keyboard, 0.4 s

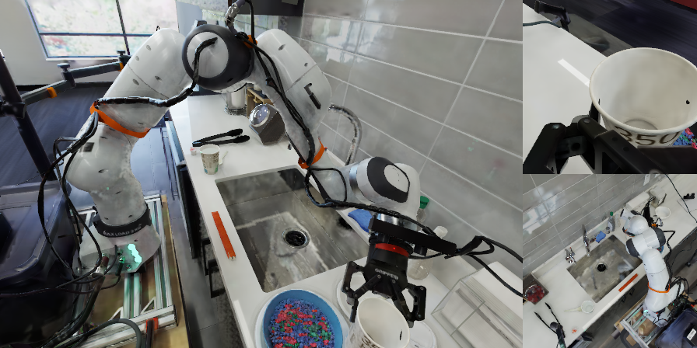R 231 479 222, -34 45 -82, -93 -1 38, 78. Camera 657, 3 56 83, 100 -5 0

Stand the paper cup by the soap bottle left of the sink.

> a20 w53 q5 x1
